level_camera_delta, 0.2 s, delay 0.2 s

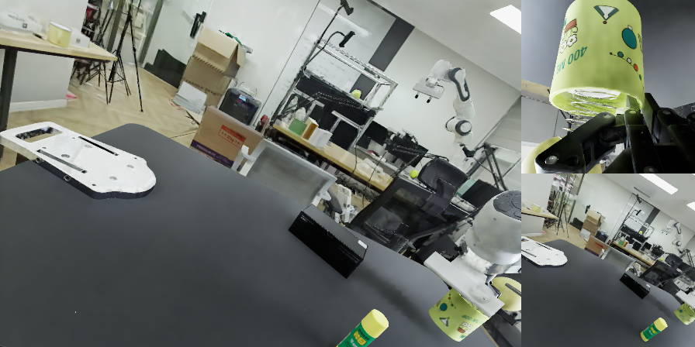R 691 230 489, 60 72 34, -54 5 84, 8. Camera 355, 19 35 92, 88 -47 0

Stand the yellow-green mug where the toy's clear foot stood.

R535505536501495496492
